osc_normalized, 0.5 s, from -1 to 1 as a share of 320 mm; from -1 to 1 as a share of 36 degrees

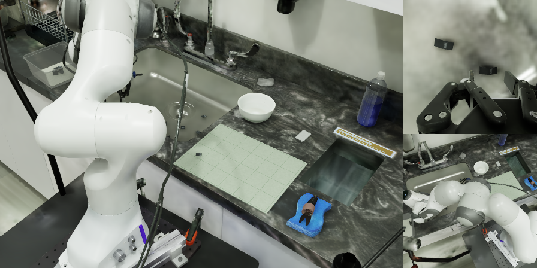R 476 492 -118, -6 -2 -100, -73 69 3, 55. Camera -439 -544 830, 64 44 -63, 57 -82 1

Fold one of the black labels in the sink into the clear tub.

[0.000, -0.001, -0.002, 0.000, 0.000, 0.000, -0.24]
